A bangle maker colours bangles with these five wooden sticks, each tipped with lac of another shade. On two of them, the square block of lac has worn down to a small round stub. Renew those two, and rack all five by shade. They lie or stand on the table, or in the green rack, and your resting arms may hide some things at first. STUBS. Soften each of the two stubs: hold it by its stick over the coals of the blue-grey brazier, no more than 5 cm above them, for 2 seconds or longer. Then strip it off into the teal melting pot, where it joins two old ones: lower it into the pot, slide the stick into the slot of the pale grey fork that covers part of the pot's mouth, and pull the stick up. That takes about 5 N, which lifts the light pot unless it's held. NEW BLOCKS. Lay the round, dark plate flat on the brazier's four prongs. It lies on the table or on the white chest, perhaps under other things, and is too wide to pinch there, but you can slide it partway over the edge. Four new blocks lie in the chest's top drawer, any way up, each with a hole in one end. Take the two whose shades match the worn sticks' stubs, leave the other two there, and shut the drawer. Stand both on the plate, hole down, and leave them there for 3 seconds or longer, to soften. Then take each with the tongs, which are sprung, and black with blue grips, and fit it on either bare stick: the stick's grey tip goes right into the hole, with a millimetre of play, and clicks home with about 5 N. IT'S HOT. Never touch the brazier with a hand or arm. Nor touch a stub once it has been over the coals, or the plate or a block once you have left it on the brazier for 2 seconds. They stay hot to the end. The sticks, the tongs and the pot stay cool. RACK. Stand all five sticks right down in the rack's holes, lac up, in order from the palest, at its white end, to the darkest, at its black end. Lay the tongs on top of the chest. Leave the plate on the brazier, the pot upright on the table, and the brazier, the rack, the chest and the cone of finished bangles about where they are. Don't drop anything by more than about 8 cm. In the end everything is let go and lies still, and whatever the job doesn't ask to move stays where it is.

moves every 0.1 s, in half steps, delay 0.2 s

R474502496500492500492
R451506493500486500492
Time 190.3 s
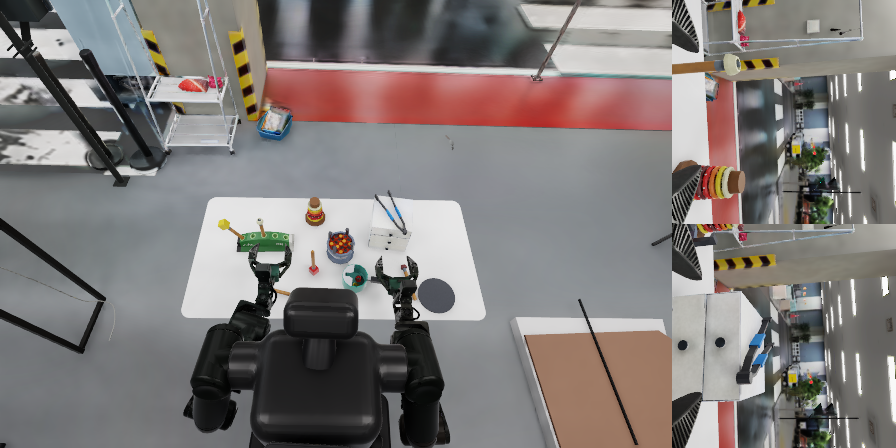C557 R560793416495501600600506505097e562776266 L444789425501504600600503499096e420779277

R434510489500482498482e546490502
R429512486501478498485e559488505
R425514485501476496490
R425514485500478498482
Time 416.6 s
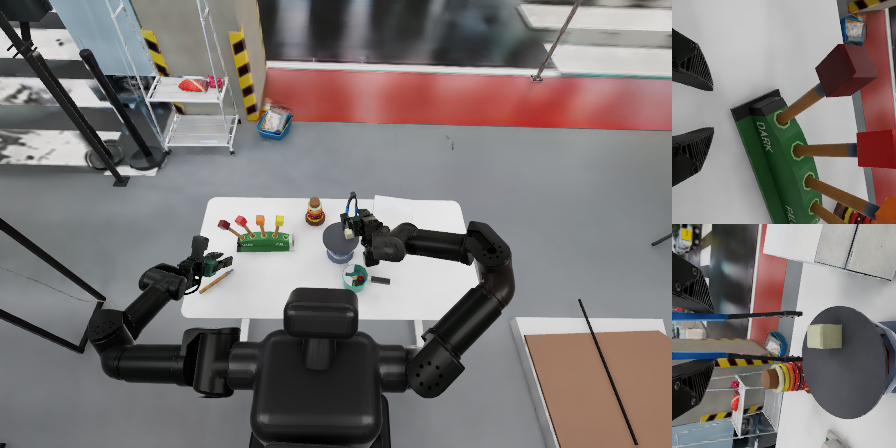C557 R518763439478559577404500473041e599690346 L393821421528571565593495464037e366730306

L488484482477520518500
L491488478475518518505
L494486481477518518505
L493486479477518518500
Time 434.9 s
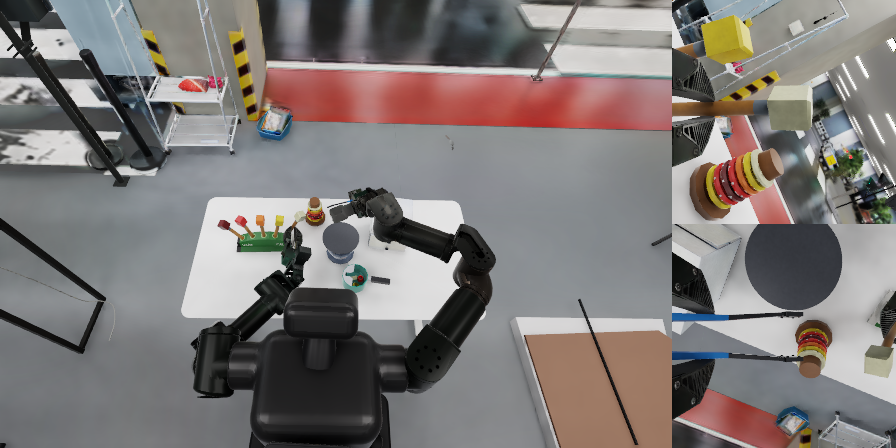C557 R522762446485582555465443575041e592709353 L460802446491509599591542504014e415775315

R541520519489528523500
R544518521489528523500
R543518519489530523500
R545516518491530523500
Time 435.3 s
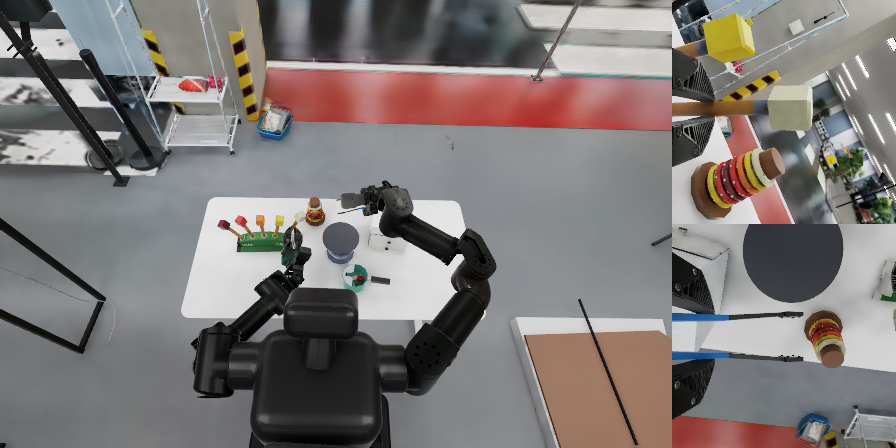C557 R530766450482584551491447584041e593714352 L460802446491509599591542504014e415775315

R543518517489528523500
R545520516489528523500
R543518519491530523500
R540520515489528523500
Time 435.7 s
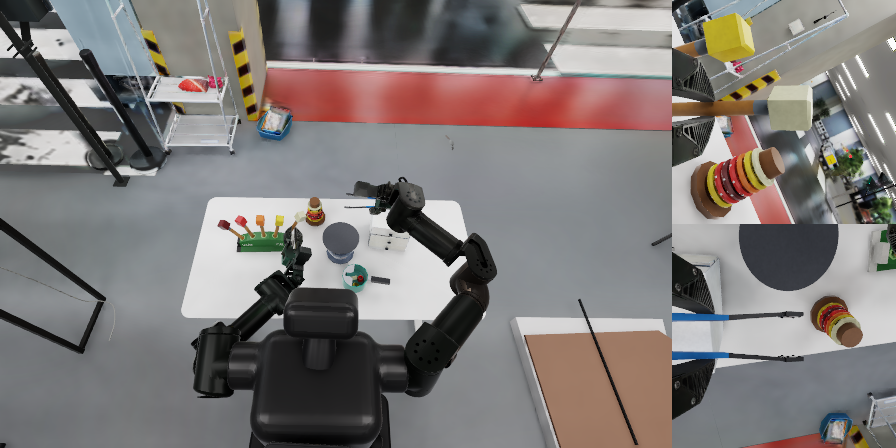C557 R539769454478585548517455587041e594717351 L460802446492509599591542504014e415775315

R540520515489528523500
R542520515491530523500
R540520513491528523500
R538522512491528523500
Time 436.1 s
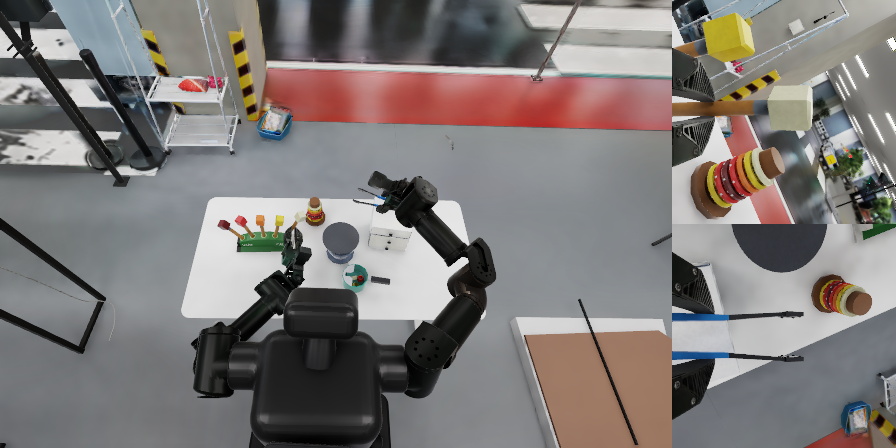C557 R548772457474584547542466584041e593721350 L460802446492509599591542504014e415775315

R540524511491530523500
R533526509491528523500
R528524506492524520500
R519518504493516514500
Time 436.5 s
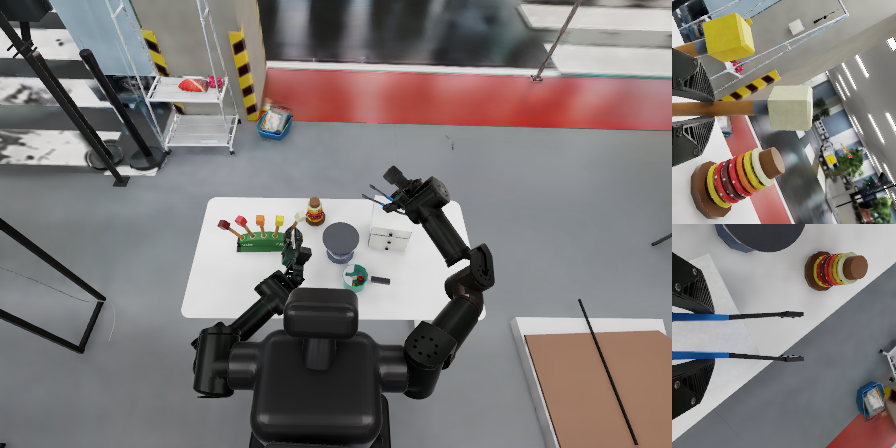C557 R556776459470583547563480575041e593724350 L460802446492509599591542504014e415775315

R515516503494514512500
R511514502494512512500
R511516502496512509500
R509516502496510509500
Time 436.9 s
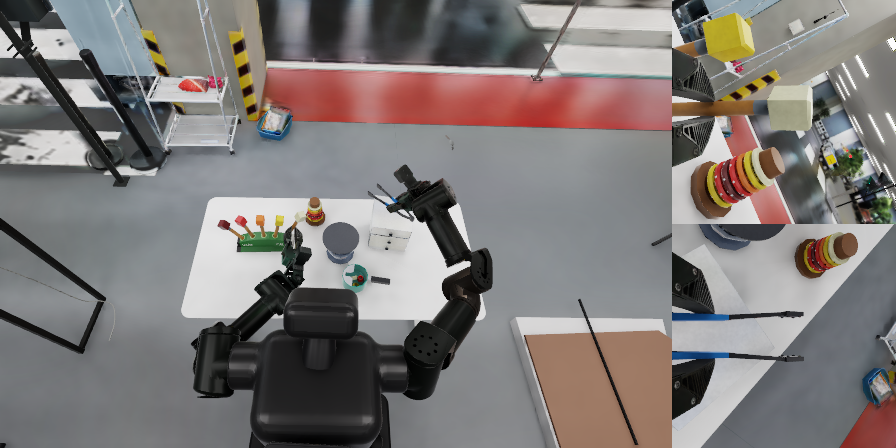C557 R560779460467582548573490567041e592726350 L460802446492509599591542504014e415775315

R504512501497506507500
R506512501497508505500
R504514501497508507500
R502512500497506507500
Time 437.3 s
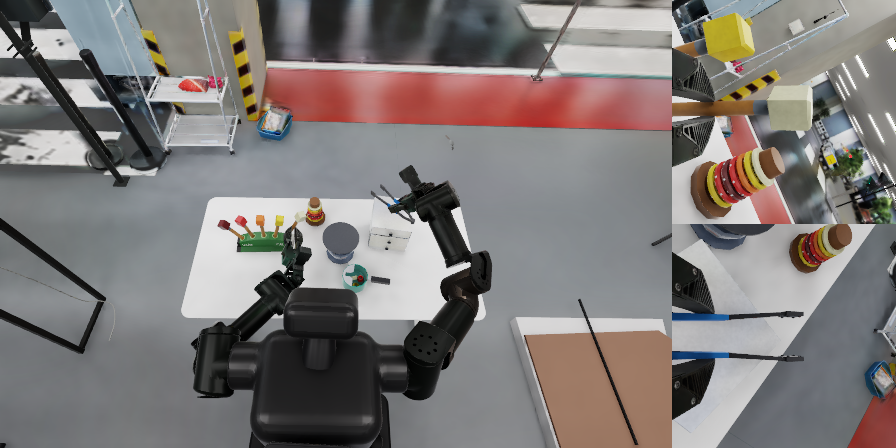C557 R562782460466581548578496562041e591727350 L460802446492509599591542504014e415775315

R502508500
hold
hold
hold
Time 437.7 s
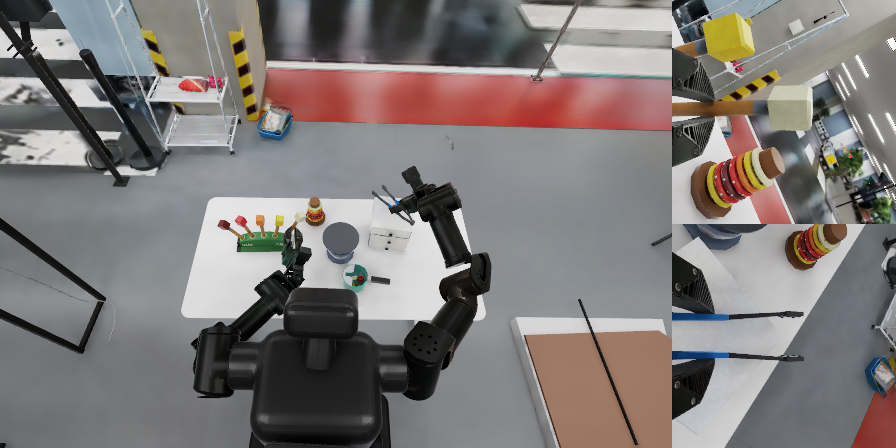C557 R563783461465580548580499560041e591728350 L460802446492509599591542504014e415775315

hold
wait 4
L497504497
L493510496501500498490
L491516496
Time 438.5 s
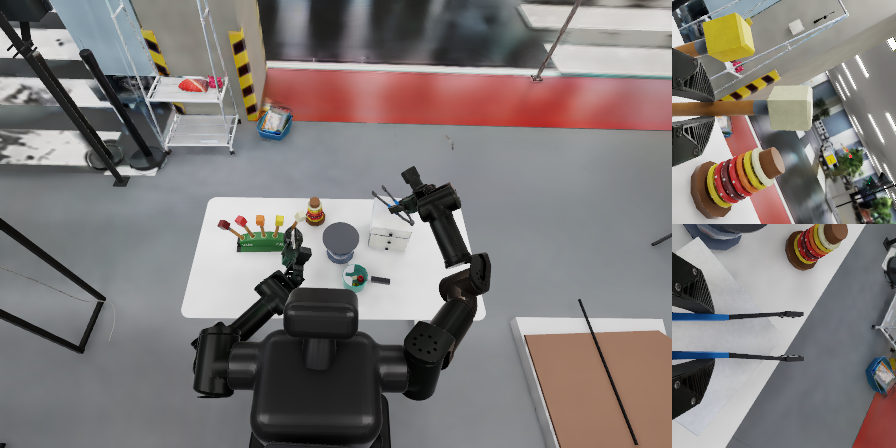C557 R563783460465580548580499560041e591728350 L460802446492509599591542504014e415775314

L489520498
L492514500
L492514500
L494514499
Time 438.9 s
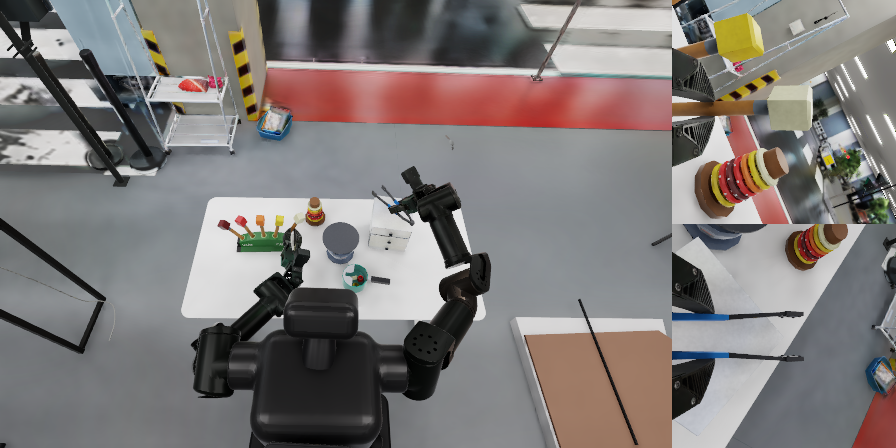C557 R563783460465580548580499560041e591728350 L459804445492509599591541504014e415775314

L493514497
L497508497
L498506499
L498506499
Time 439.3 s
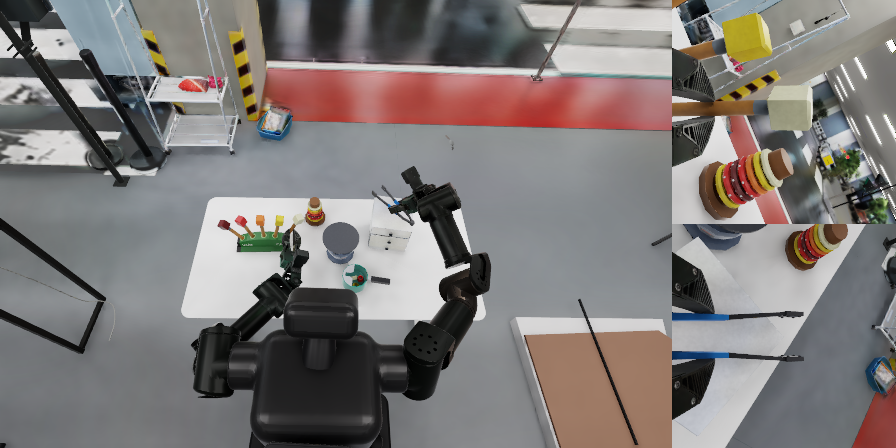C557 R563783460465580548580499560041e591728350 L458806446492508599591541504014e415776314

L498506499
L498506499
L498506499
L498506499
L498504499
L498504499
L498504499
L498504499
L498504499
hold
L500496502
L500496502
